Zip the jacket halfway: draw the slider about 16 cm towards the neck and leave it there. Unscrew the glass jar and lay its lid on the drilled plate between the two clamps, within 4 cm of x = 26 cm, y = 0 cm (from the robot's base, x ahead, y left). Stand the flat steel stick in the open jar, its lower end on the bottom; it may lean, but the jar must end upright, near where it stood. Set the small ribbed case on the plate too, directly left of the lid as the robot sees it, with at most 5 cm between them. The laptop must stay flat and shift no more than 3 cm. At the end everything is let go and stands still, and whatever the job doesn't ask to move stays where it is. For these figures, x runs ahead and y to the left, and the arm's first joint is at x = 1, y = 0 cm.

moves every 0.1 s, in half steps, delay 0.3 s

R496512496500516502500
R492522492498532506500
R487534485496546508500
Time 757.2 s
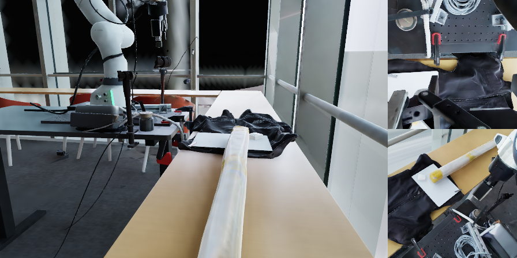C514 R466486537503596529508471595088e369397588

R485538483496552508500
R483540483496554508500
R485538485494556508500
R485538487494556508500
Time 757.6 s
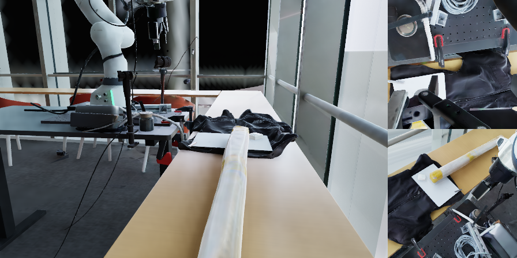C514 R466489536505596528523472593088e369397589

R487538487493556510500
R485536487496556508500
R485536487496558508500
R485536487496558508500
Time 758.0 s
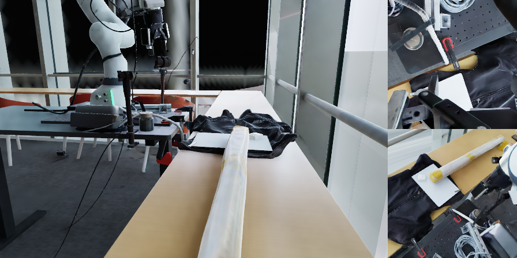C514 R463495534508597524548475584088e370397593

R487538487496558508500
R487538487496556508500
R487540487496556508500
R487540485495558510500
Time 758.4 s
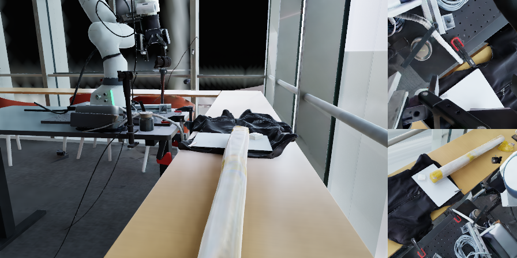C514 R461500531510598520570479568088e372396597

R487540485495558510500
R487540485497558510500
R487540485498558508500
R487542485498556508500
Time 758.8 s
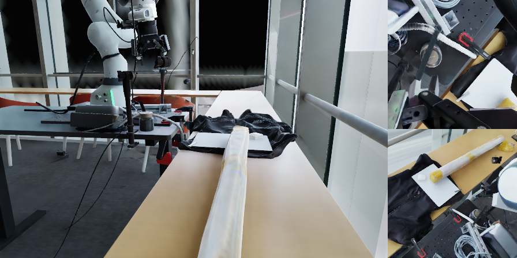C514 R459506529511598514587484547088e374396600

R487542485497556510500
R487542485497556510500
R487542483497558510500
R485542483497558510500
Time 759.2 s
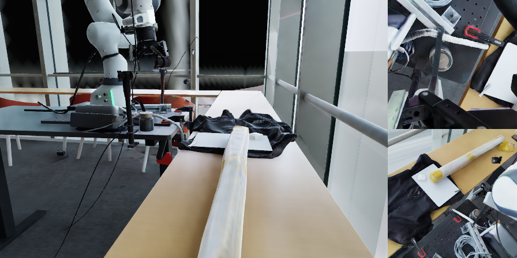C514 R456511527510599510597488521088e379394602

R485542483497558510500
R485542483497558510500
R485544483498558508500
R491532487498540506500
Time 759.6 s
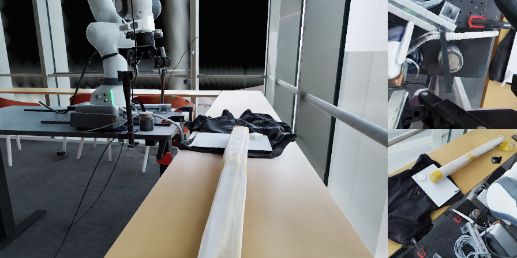C514 R454517525507600505600493494088e384393602

R491530489498538506500
R493526490500536506500
R491526489500536506500
R494520494500526504500
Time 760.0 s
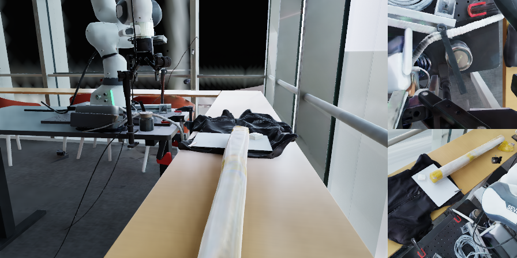C514 R452522523505600502595496470088e390391600

R494520494500524504500
R494520494500524504500
R492520492498528504500
R492522492498528504500
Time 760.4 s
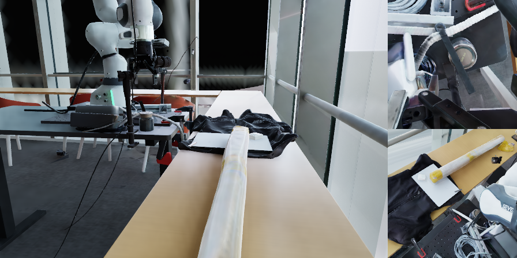C514 R451525521502600501590498456088e394390599

R494520494500524504500
R496514496500516504500
R498510498500510502500
R498504496
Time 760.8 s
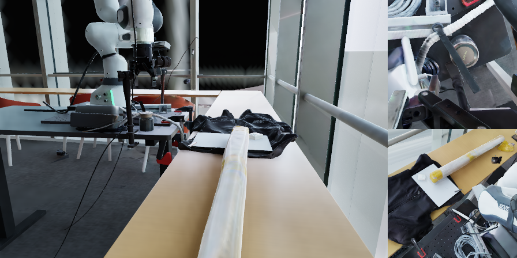C514 R450527520501600500584499446088e397389597

R498502496
hold
hold
hold
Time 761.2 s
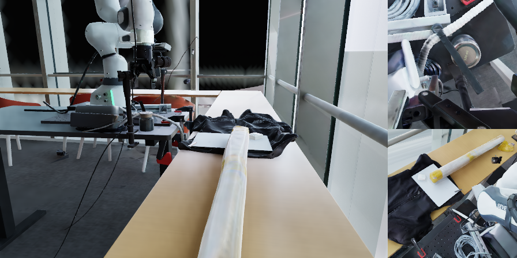C514 R450528520500600500582500443088e398389596

hold
hold
hold
hold
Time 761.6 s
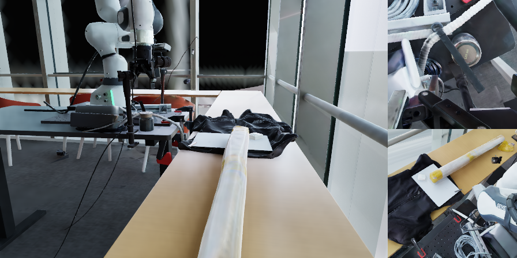C514 R450529520500600499581500441088e399389596

hold
R502524500
R502546500
R502574502
R498592506
R498574508
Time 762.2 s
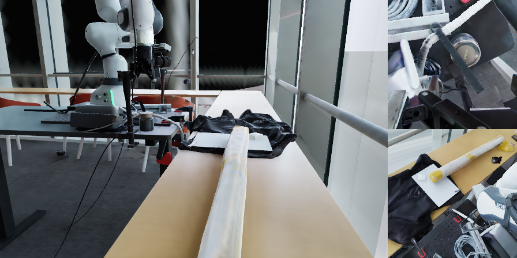C514 R450529520500600499581499441088e400389595

R498570508
R500560504
R502554502
R502540502
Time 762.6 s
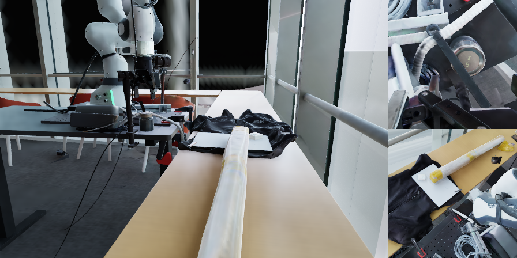C514 R450540520500600499581499441088e407388584

R502536502
R504530500
R504526498
R504524498
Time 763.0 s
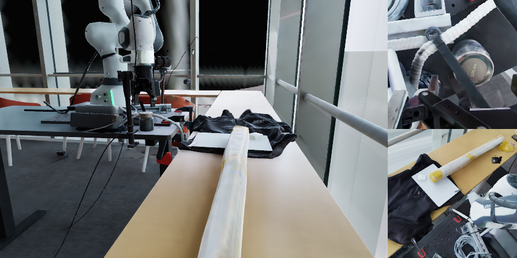C514 R449547520500600499581500441088e413389575

R504518498
R504518500
R504518500
R502520500
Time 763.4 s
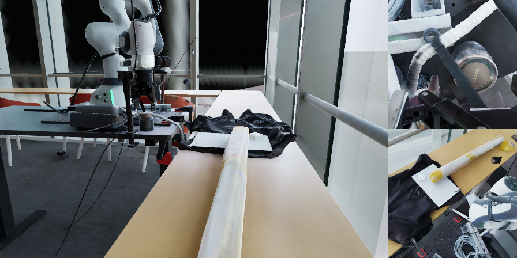C514 R450551520500600499581500441088e417390571

R502516500
R502510500
R504504500
hold
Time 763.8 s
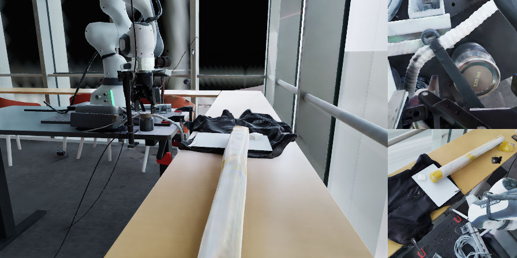C514 R450554520500600500581500441088e419391567

hold
R502498500500498500460
R502498500500498500460
R502498502500498500460
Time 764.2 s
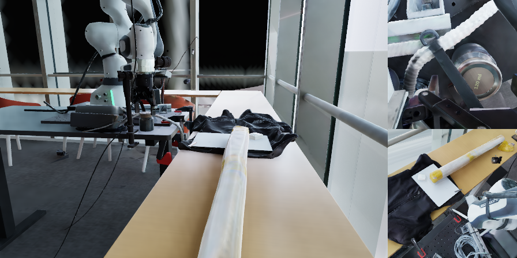C514 R450555520500600500581500441088e420392566

R502498502500498500460
R500498502500498500463
R500498500500500500472
R498500502500500500475
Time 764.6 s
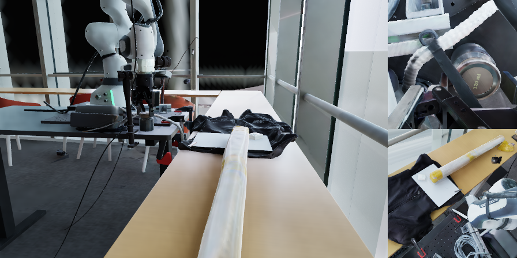C514 R450555520500600500581500441067e420392566

R498500502500500500475
R498500502500500500475
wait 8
R492508504502500502490
R486518505504500502490
R486518505504488502490
R486518507504476502490
R486518507504454502490
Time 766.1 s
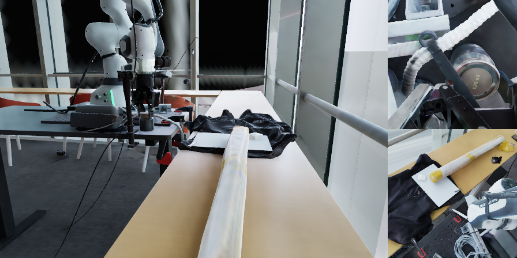C514 R450555520500600500581500442055e420392566

R486518507504438502490
R486518507504416502490
R486518507504400502490
R486518507504384502490
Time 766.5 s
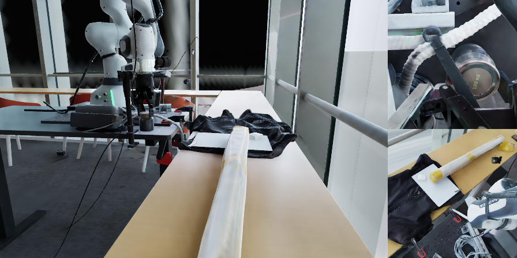C514 R450555520500600500588500453055e420392566

R486518507506372502490
R488518507506366502490
R487518509506362502490
R487518509506362500490
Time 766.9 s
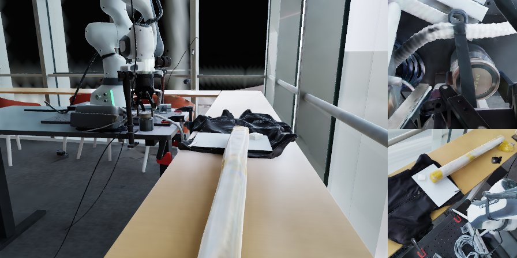C514 R450555520500600499600500500055e420392566

R487518509506362500490
R492504504504402500490
R496492500502442500490
R498476500502472500490
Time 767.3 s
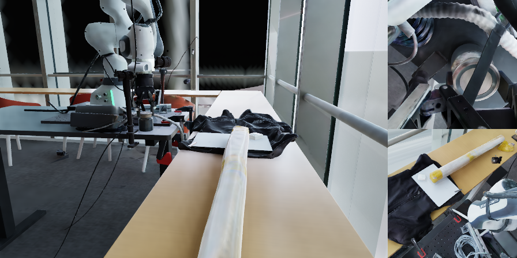C514 R450555520500600499577500564055e420392565

R498460500500484500490
R498446498500490500490
R498438496498492500490
R498444498498494502490
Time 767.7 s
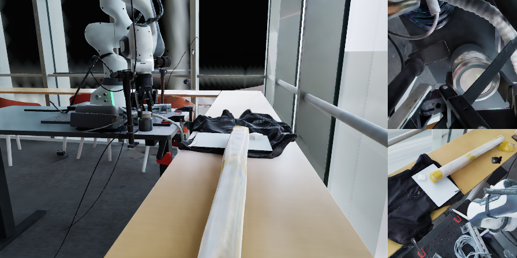C514 R450554520501600500554499584055e419392567

R498452502
R496466504
R498478504
R498486502
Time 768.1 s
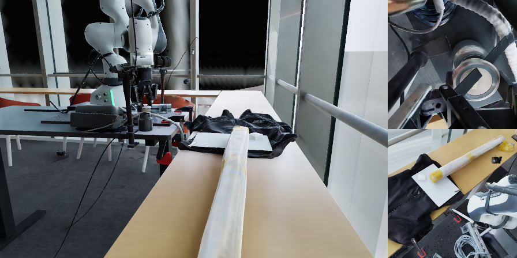C514 R450548519501600500553499585055e417390575

R500492502
R500492502
R500492502
R500492500
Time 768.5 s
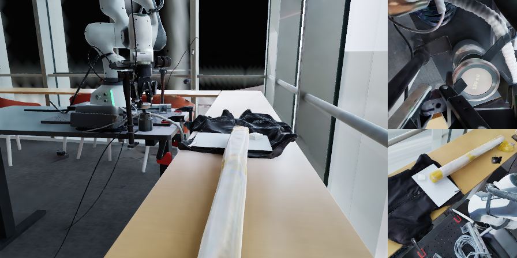C514 R449546520500600500552500585055e415389580

R500494498
R498496498
R496498498
R496500498
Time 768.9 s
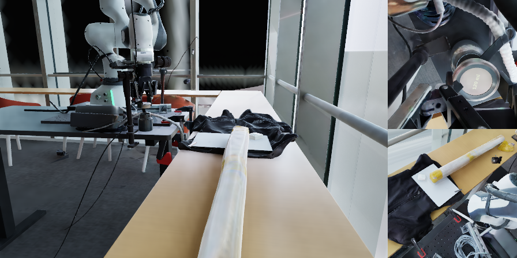C514 R450545520500600500551500586055e415389581

hold
hold
hold
hold
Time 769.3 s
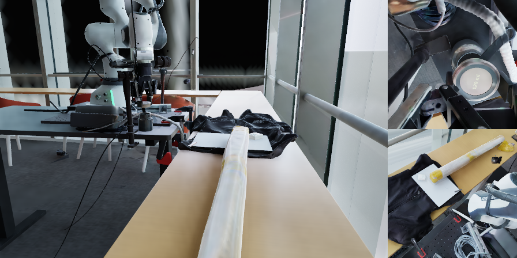C514 R450544520500600500551500586055e415389582

R511504525502488502490
R519504547502478506490
R528504572501466510490
R535502586501460512490
R526498570499466512490
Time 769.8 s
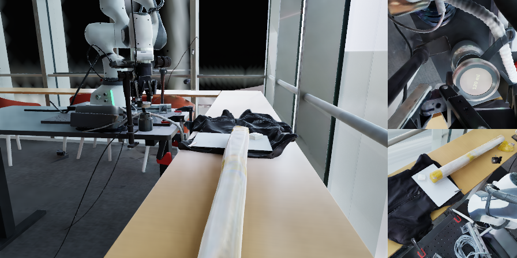C514 R450545521499600500549500587055e415389582

R524496570497464512490
R524496572497464514490
R522496561497470512490
R526496568497468512490
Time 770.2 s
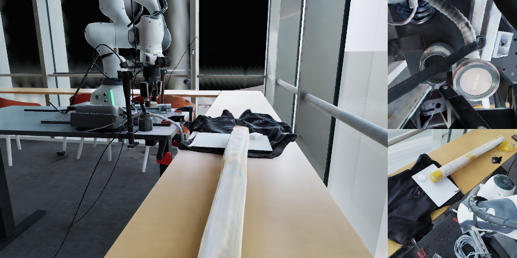C514 R455546533494600502532500595055e416389586

R528498572497466512490
R522498561497472510490
R526500568497468512490
R528504572497462514490
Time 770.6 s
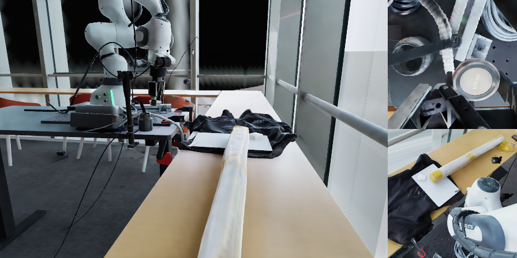C514 R458546543488599502515500599055e415389591

R523502553497472512490
R531514558497476510490
R534524562500478508490
R535526558500484506490
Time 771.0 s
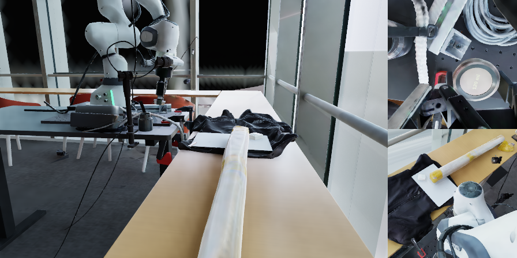C514 R461547553482598499496500600055e415389594

R535544556502492504490
R535554548
R534560544
R534556540508504496490
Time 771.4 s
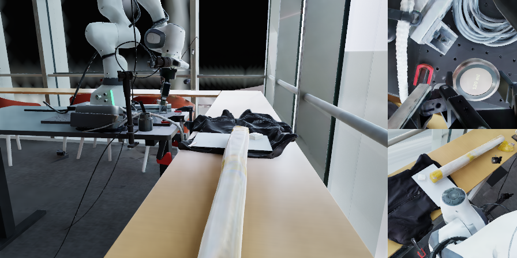C514 R463549561478597495484501599055e417389593

R532552536510506495490
R530546530508506494490
R527542522506506494490
R525538519506506494490
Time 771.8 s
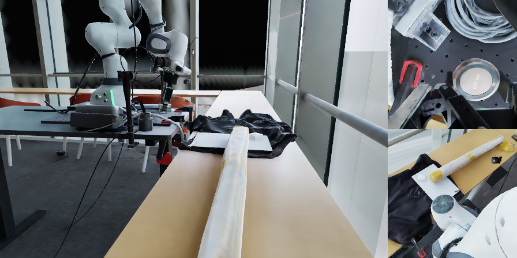C514 R464555565476597493481503598055e424391583

R523532517506506494490
R521530519504504496490
R521530517504504496490
R519530515504504496490
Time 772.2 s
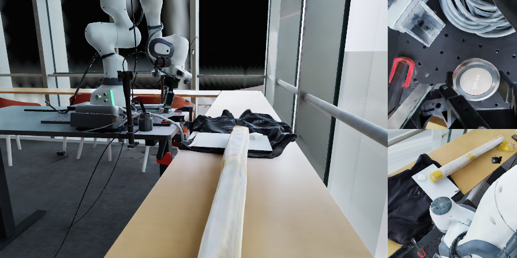C514 R465559566476597494482502598055e429393573

R517528515504504496490
R517522515504502496490
R515518515502502496490
R515514513502502494490
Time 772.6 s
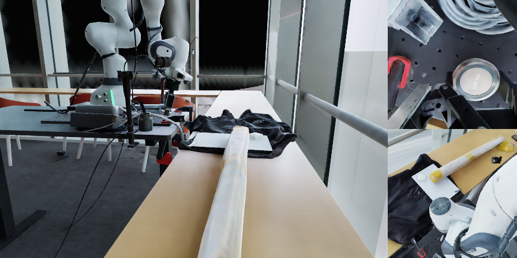C514 R466562566476597495483501599055e432395568

R515512513502502494490
R515510511502502494490
R511510511
R508508506
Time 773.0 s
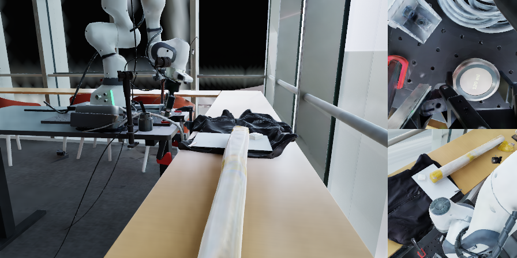C514 R466563567477597496483500599055e434396565

R504504504
hold
hold
hold
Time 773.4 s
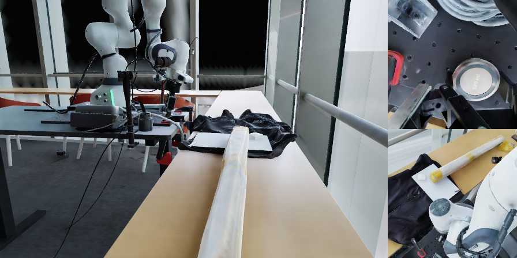C514 R467564568478598497484500599055e435397564

hold
R500498500500500500520
R500498500500500500520
R500498500500500500520
R500498498500500500512
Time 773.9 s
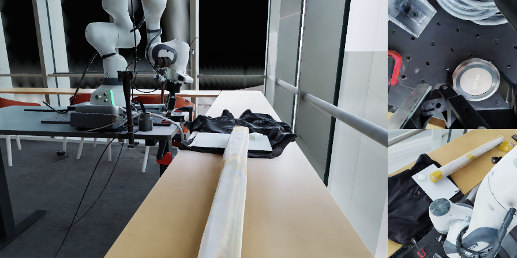C514 R467565568478598497484500599055e435397564

hold
hold
hold
hold
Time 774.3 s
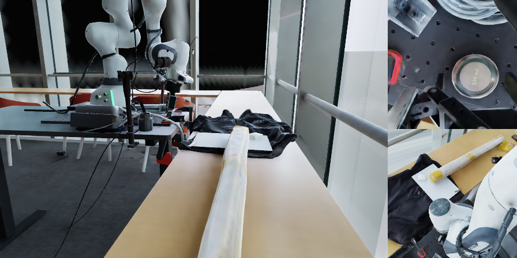C514 R468565568479598497484500599075e435397564

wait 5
R500496500
R506470498500488500500
R514446497502476498500
R533436484500464496500
R546436469498454496500
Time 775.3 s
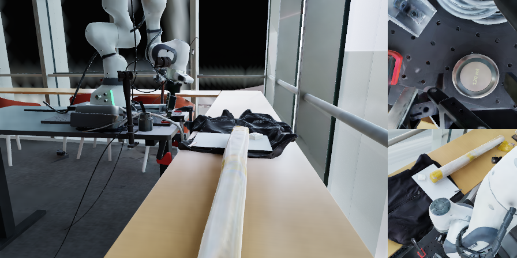C514 R468564568479598498484499599075e435396565

R534454466494462498500
R546474467498464498500
R562490470500466498500
R574500472504466498500
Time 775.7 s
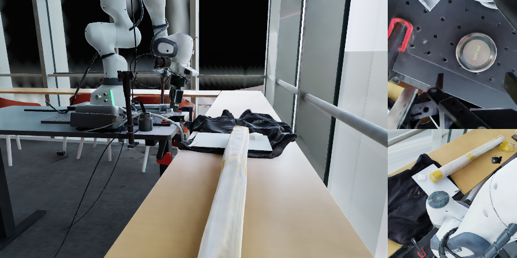C514 R475557568482598498469496595075e430393573

R584508471506464500500
R590514471508462500500
R588518473510464501500
R592522473510464501500
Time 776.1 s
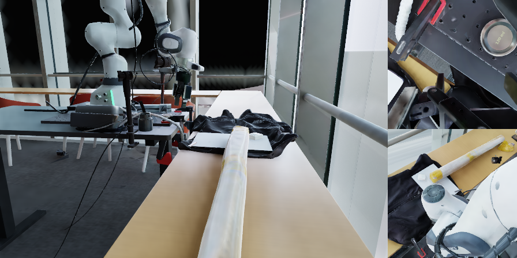C514 R484553563487599493452500588075e429392574

R592524473508462500500
R588526475508464500500
R588528475506462500500
R590532473506460500500
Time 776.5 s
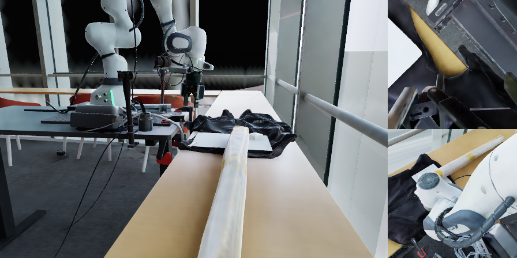C514 R497553559490599494437499578075e433396566

R584534473506462500500
R586538471506462500494
R588542469504462500494
R588546467504462500500
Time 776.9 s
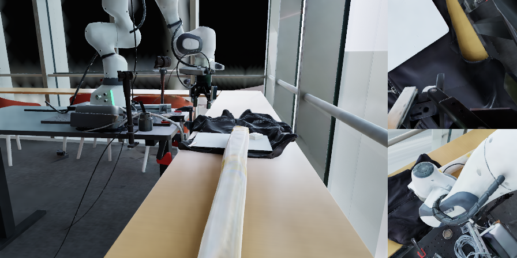C514 R510553555494600495424498565075e438400558

R590550467504462500494
R592554465504460500494
R588556467504462500500
R588562465504460500495
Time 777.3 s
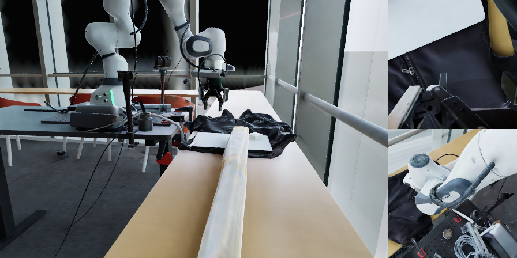C514 R522556552497600497413499550068e443406551

R588566465504458500495
R576564468502462500500
R564572474500472500500
R549574479500480502500
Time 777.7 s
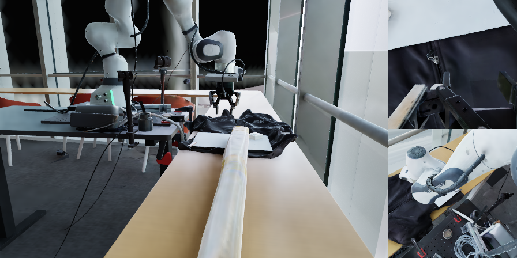C514 R533559548500600499406500535061e448413545

R537572484498486504500
R525568489496490504500
R515564491496494504500
R508558492496494504500
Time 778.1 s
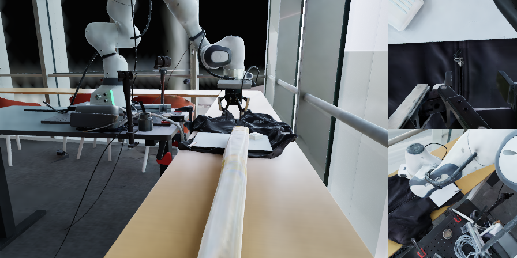C514 R544565544502600502402501520058e454423539

R504554492496496504500
R504548492494496504500
R502546492494496504500
R502546492494496504500
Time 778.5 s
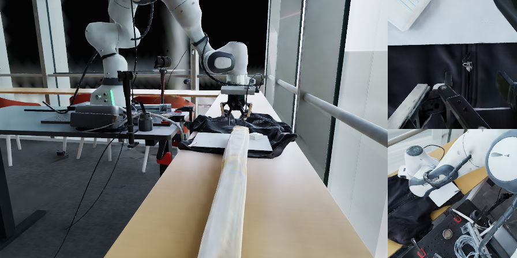C514 R546570544501600503402501518058e457428538

R500546494494496502500
R500542494494496502500
R500538494496498502500
R502532494
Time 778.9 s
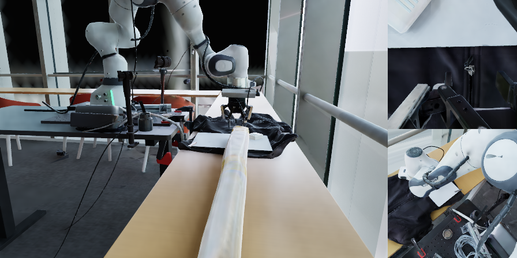C514 R547573543501600503402500518058e458430537

R502530494
R500528496
R500528496
R500524498
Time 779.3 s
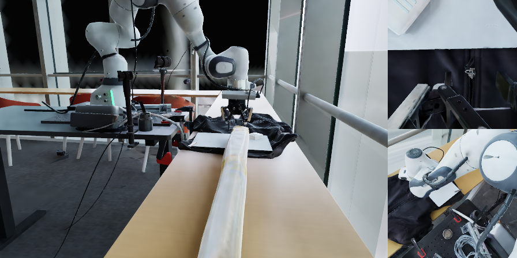C514 R547575543500600503402500518058e459432537

R504518498
R504508500
hold
hold
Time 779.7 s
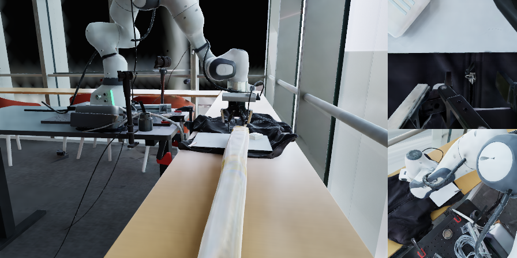C514 R546577543499600502401499516058e460433537

R498496498
R498496498
R496496500
R496496500
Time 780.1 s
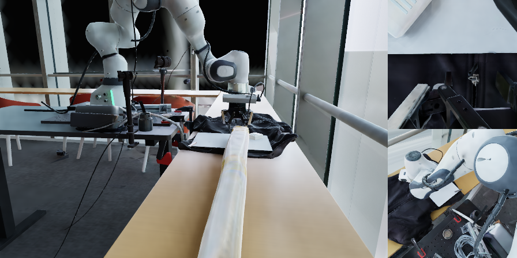C514 R547579543500600501401500517058e461434537

R496496500
R496496500
R496496500
R496496500
R496496500
R496496500
R496498500
R496498500
R496500502
R496500502
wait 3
R500500500500500500460
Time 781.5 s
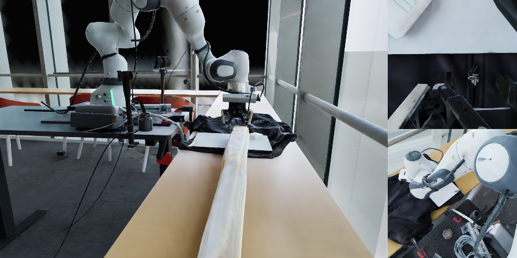C514 R547578543500600501401500517058e461434537

R500500500500500500460
R500500500500500500460
R500500500500500500460
R500500500500500500465
